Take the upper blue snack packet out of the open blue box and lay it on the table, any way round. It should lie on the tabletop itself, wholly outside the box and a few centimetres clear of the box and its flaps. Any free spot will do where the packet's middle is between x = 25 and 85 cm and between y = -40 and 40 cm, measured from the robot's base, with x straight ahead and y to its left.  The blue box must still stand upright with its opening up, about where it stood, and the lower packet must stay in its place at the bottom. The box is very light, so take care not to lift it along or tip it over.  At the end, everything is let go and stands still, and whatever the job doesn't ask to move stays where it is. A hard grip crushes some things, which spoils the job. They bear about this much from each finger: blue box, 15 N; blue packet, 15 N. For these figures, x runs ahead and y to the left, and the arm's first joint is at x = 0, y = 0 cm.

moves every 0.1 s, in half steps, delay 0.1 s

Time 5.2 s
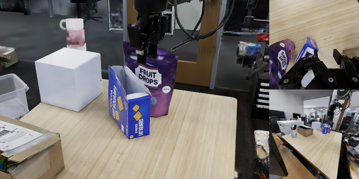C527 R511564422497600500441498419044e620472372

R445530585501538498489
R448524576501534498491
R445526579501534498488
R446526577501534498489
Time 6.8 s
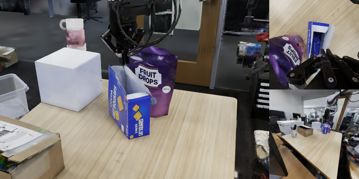C527 R496576447502600500413502450009e593477385

R482500517499508502500
R486498512499506504500
R488498511499506504500
R489496509499506504500
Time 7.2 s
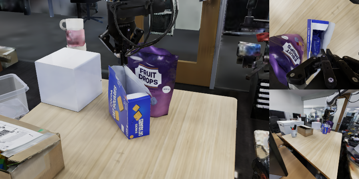C527 R495577449502600500412502452009e592477386

R491496510
R492498506
R495500503
hold
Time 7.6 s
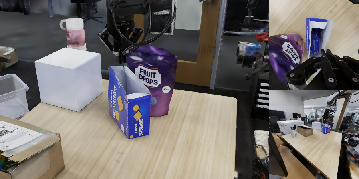C527 R494576450500600500411500454009e592478386

hold
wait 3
R509524505500504500500
R518546510500510500500
R518546510500508500500
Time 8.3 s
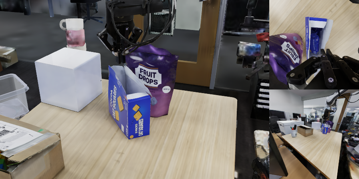C527 R494577450500600500411500455009e591478387

R520554509499508497500
R518552504500506500500
R516546501
R513544498
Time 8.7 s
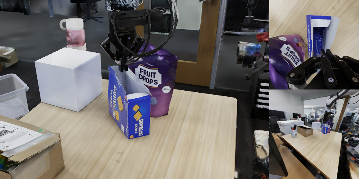C527 R495584452500600500409500459009e589479388

R513538498
R511532497
R509526497
R509520497
